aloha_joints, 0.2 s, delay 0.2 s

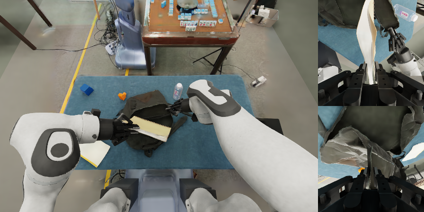R joints 48 4 -43 -138 71 128 32, 500 -71 203, 13 73 -67, -85 43 30, 10. L joints 22 -48 -18 -156 -61 102 -75, 341 91 370, 15 -70 -70, 80 -33 50, 14. Camera 225 -18 890, 39 1 -92, 0 -100 -1
[0.384, -0.833, -0.313, -2.724, -1.062, 1.775, -1.310, 0.16, 0.837, 0.062, -0.743, -2.402, 1.243, 2.241, 0.553, 0.12]

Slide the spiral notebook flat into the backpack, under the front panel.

[0.334, -0.924, -0.415, -2.929, -1.231, 1.948, -1.293, 0.00, 0.837, 0.062, -0.743, -2.402, 1.243, 2.241, 0.553, 0.01]
